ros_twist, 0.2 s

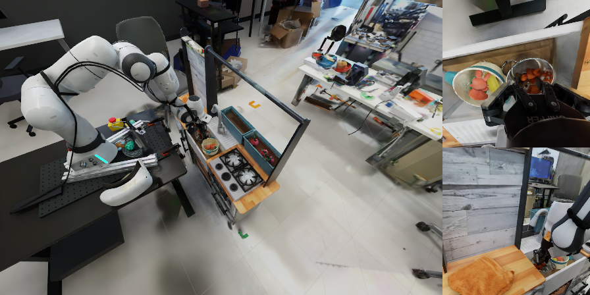R 578 66 69, 5 -1 -100, 13 99 0, 49. Camera 311 -704 995, 29 52 -81, 87 -49 -1

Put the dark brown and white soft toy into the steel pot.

twist: {linear: {x: -0.010, y: 0.002, z: 0.201}, angular: {x: 0.00, y: -0.01, z: 0.00}}
gripper: {position: 0.090}
